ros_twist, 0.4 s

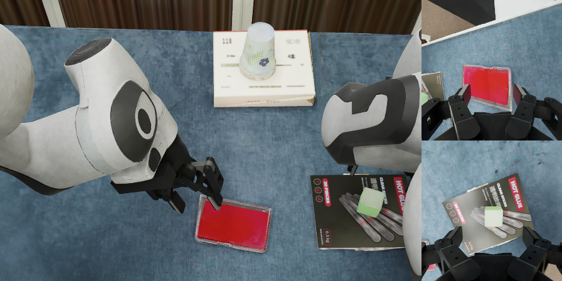R 429 -315 108, 0 -1 -100, -30 -95 1, 85. L 376 -12 87, -20 -43 -88, 8 89 -45, 61. Camera -40 -57 911, 55 3 -84, 5 -100 0

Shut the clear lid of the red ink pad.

right_twist: {linear: {x: -0.002, y: 0.000, z: 0.001}, angular: {x: 0.00, y: 0.00, z: 0.00}}
right_gripper: {position: 0.085}
left_twist: {linear: {x: 0.002, y: 0.016, z: 0.017}, angular: {x: 0.00, y: 0.01, z: 0.00}}
left_gripper: {position: 0.085}
